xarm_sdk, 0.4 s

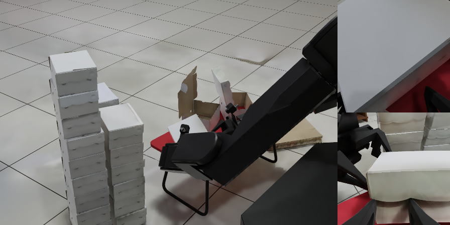R 441 42 72, 54 80 -25, 83 -56 0, 35. L 475 132 41, 37 -82 -45, -91 -40 -1, 77. Camera -272 1057 871, 58 -65 -49, -75 -66 -1
right.set_servo_cartesian([440.6, 42.1, 72.1, -179.7, -75.7, 55.5])
right.set_gripper_position(300)
left.set_servo_cartesian([475.3, 132.1, 41.0, -178.3, -63.3, -67.7])
left.set_gripper_position(656)

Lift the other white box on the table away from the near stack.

right.set_servo_cartesian([437.5, 37.1, 40.1, -178.1, -74.1, 53.2])
right.set_gripper_position(308)
left.set_servo_cartesian([470.6, 124.5, 46.3, -179.0, -64.4, -68.0])
left.set_gripper_position(645)
